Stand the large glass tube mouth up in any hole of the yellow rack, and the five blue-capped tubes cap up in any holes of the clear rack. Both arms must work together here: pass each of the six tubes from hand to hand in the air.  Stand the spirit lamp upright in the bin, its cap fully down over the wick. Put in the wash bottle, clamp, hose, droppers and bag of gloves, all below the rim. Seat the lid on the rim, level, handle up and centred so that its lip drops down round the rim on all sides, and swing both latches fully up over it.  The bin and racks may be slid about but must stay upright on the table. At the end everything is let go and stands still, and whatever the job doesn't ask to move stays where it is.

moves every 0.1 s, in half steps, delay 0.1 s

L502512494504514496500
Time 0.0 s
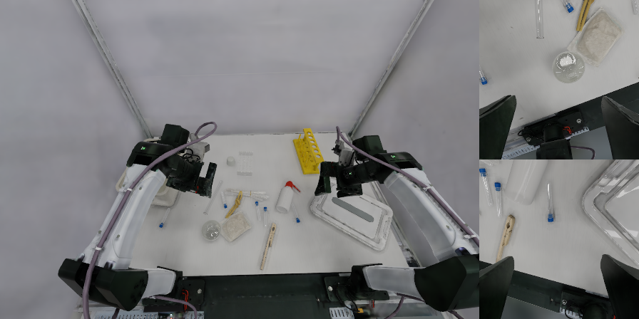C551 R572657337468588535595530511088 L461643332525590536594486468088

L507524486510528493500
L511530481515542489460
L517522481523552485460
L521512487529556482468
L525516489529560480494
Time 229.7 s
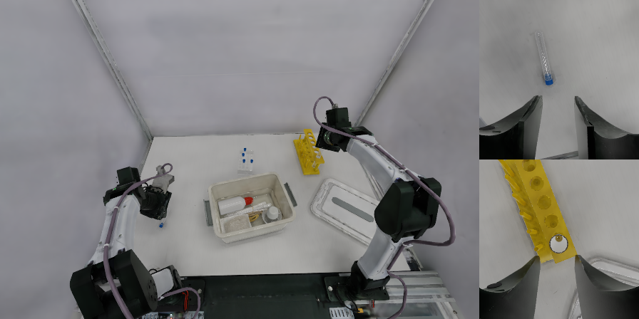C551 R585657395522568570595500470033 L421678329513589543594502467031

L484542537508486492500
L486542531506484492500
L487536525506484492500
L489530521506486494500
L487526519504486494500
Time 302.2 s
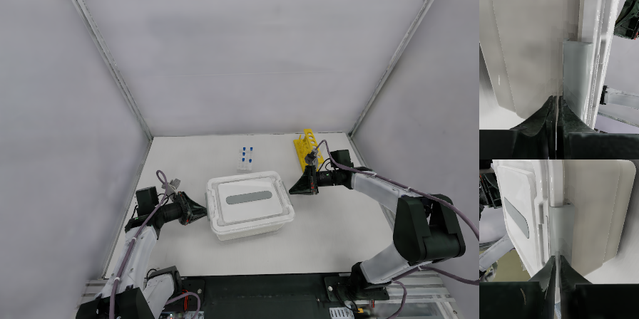C551 R542665345408537513539592510000 L467666325574539554540409510000

R502508500 L500502498
R502508500
R502508500
R502508500
R502508500
R524506505 L478500495
R543504510 L459500490498498500500
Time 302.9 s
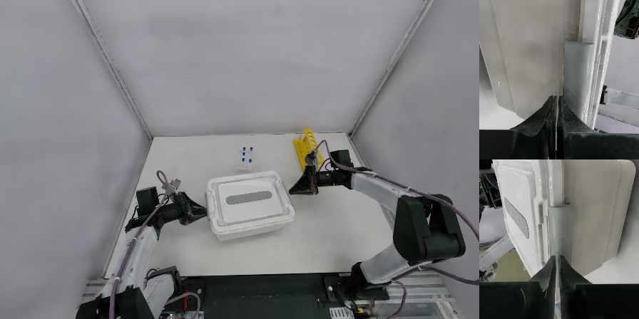C551 R542665345408537513539592509000 L467666325575539554540409510000

R565500516 L437494484
R581492527 L427482482
R587468529504500498540 L427456480506506500540
R583448521506498500540 L434444470508510500540
R576430510504496502540 L442434463504510500540
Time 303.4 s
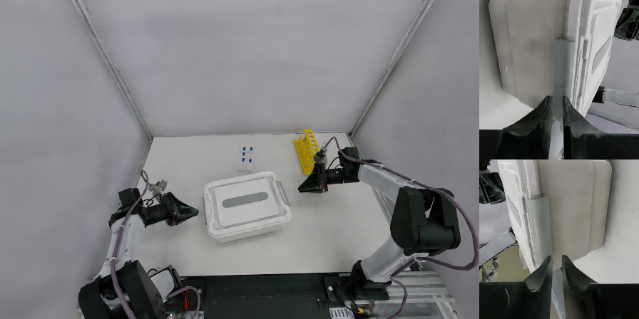C551 R553665348409540514541591507022 L454664325572539557539409513023

R568418504502496504540 L450424459500510500540
R546440495498496504540 L476440463498510498540
R527464489496496504532 L496462466496508496531
R513484487494496504510 L510484470494508496510
R510490495496498504505 L507490478494504496505
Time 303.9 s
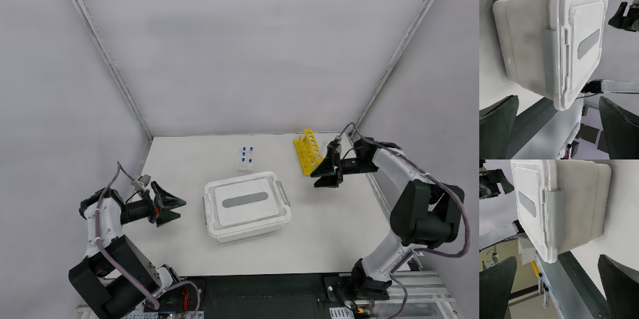C551 R563655351409540515541590511083 L445655323573539557542410509083

R510490503 L503492486
R510490507 L499494490
R508490506 L498494492
R508494506 L496494496
R506496504 L498496498
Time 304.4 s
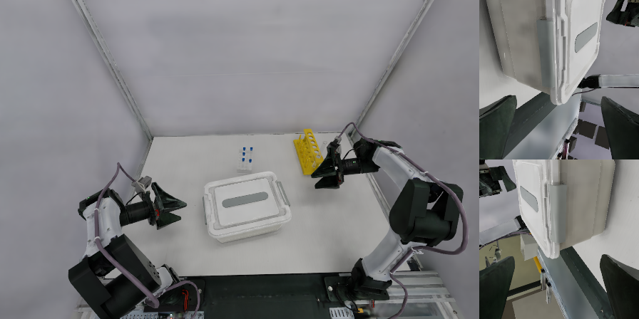C551 R563654349409539512540591510087 L447654320575538555540409509087

hold
hold
hold
hold
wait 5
R478516497500502500460 L510518505500502502460
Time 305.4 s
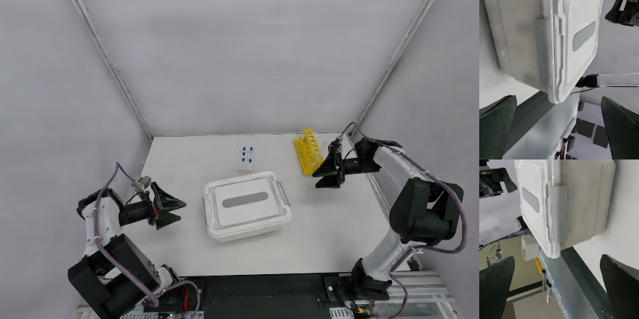C551 R563653350409538513540591510087 L447653320575538554540409509087

R456532492500502500460 L522534509500502502460
R435550484500502500460 L531552512500504500460
R421548482504502500460 L541562510498504500460
R442526495510502499460 L530546510500502500460
R454520505512506499472 L525540513502500500472
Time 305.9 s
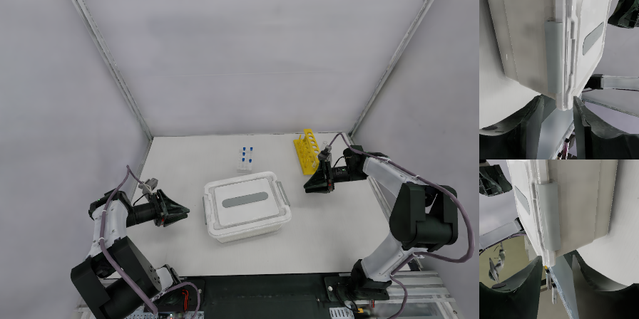C551 R555662345408538509538592505017 L450660321576539552540409510017

R461520512512508497493 L521536515504498500493
R468520504508506496500 L522532509
R470516502508504494500 L520526507
R478512507510506495500 L516520507
R476512503508506494500 L526516505
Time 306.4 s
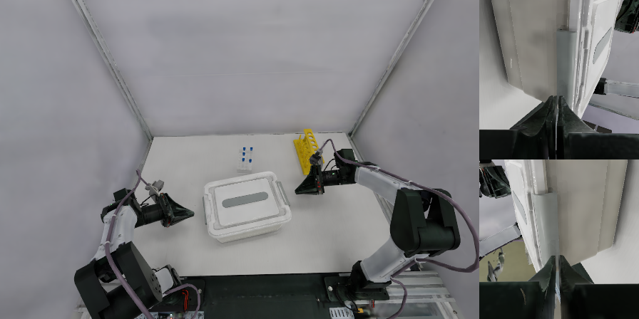C551 R548665345407536510537593506000 L453665323575539553540409511000

R472510498508506492500 L534512504
R476502501508504492500 L530508504
R478500501510506493500 L526508503
R482500503508506492500 L522510505
R484502501508506492500 L522512501
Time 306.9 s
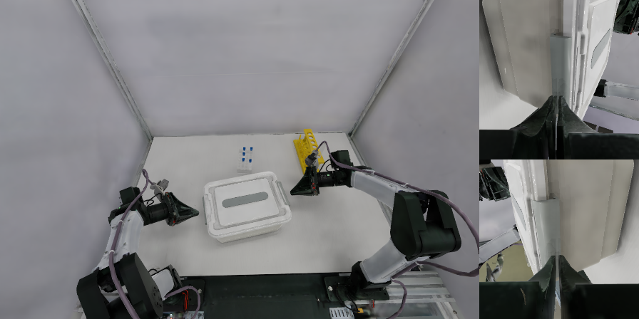C551 R544666345407536510537593506000 L457665324576538553539408509000

R484502501508506492500 L520512501
R484504499508506494500 L518512503
R486504499508506494500 L518512501
R486502499508506494500 L518512499
R490500501508506494500 L516512499
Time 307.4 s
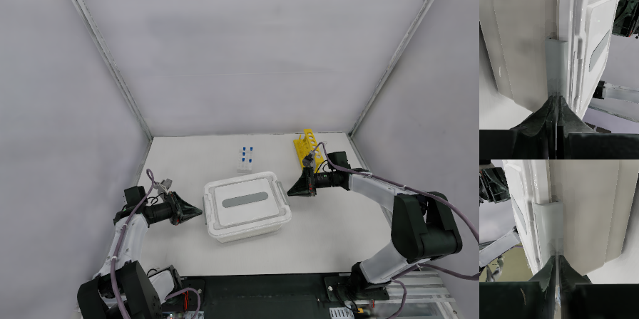C551 R541667344407536511537593505000 L460665325576538553539408510000

R492500502508506492500 L514512499
R494500502508506492500 L512514499
R494502502508504494500 L510514497
R496502502508504494500 L510512495
R496502500508504494500 L510512495
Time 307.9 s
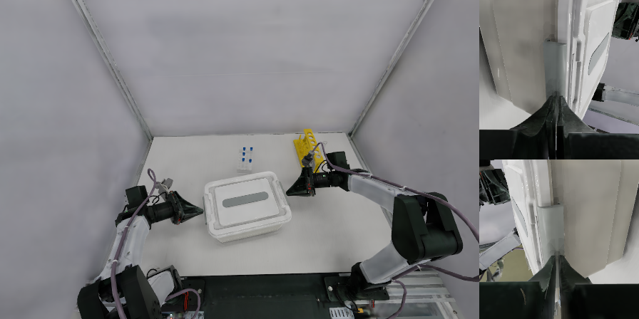C551 R540666344408537512537593505000 L460665326575538554539409511000

R496502500508504494500 L510512495
R496500500506502496500 L510510495
R496500500 L510508495
R494502498 L508504494
R494502496 L508504494
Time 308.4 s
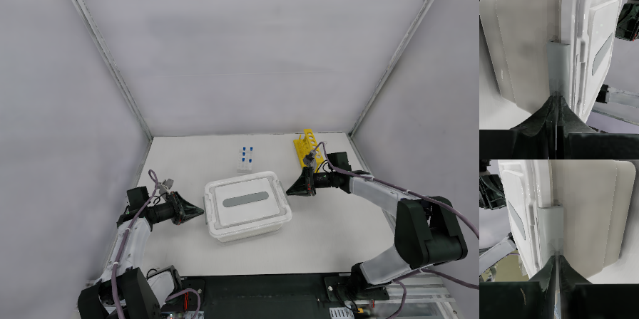C551 R540666345409539516541591508000 L461666326574539555540409509000

R494500496 L506502494
R494500494 L506502492
R494500494 L506502492
R494500494 L506502492
R496500494 L506502492
R494500494 L506502494
R494500494 L506502494
R494500494 L506502494
R496500494 L506502494
R508500496 L492502492
R520500501 L481502489
R540500504 L463500484
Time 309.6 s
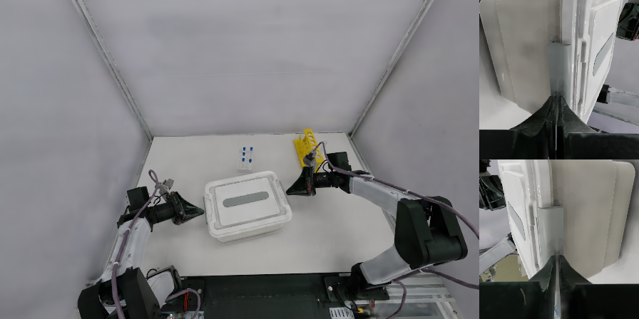C551 R540667345409539516541591509000 L461667325574539554541409510000

R558498509 L443492485
R571486516498500502540 L428468492508500500540
R579478520498502502540 L432454492514502503540
R569476514498500502540 L445452487514504503540
R566458508496498504540 L449436483512504501540
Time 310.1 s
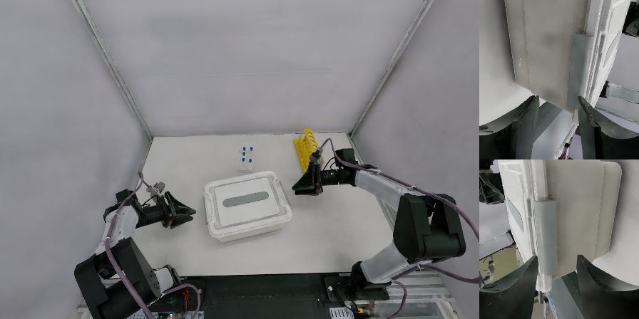C551 R548665347410540516541591510039 L451668323574542552541410515040

R566444504494498504540 L447422481510504499540
R554454501494500504532 L459430488510502499531
R538470494494500506510 L477450489508502498510
R523492487490500505505 L495472488504502496505
R519498491490500505500 L494478494
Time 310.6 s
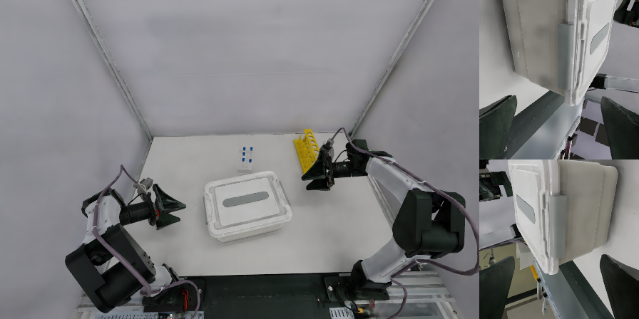C551 R555657349410540516542590511087 L445660321575540552541410511087

R518498499494502506500 L490480501
R518496503496502506500 L488482503506496500500
R516496505496502504500 L486484505506496500500
R512494505 L488488505504496500500
R504494502 L494492504
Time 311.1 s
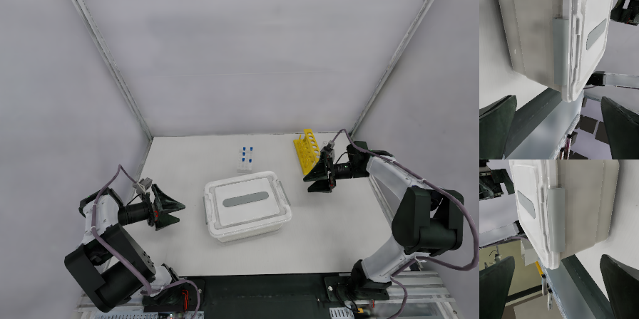C551 R557658348409539514540591508087 L444658320576540552541409510087

L500496504
hold
hold
hold
hold
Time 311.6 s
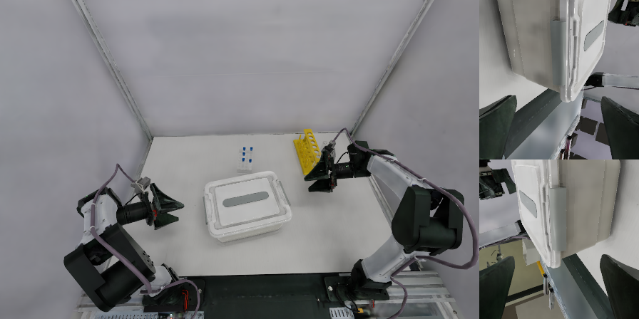C551 R557657348409538514540591508087 L444657321576539553541409509087

hold
hold
hold
hold
hold
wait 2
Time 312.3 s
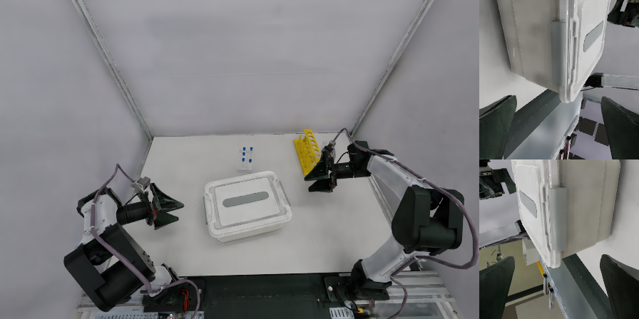C551 R557657348409538514540591508087 L444657321575539553540409510087

hold
hold
hold
hold
hold
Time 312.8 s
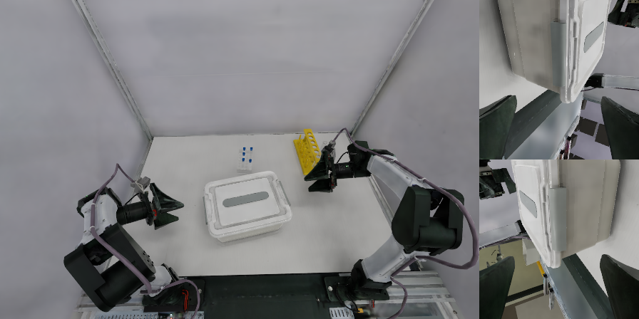C551 R557657348409538514540591508087 L444657321575539553541409509087

done
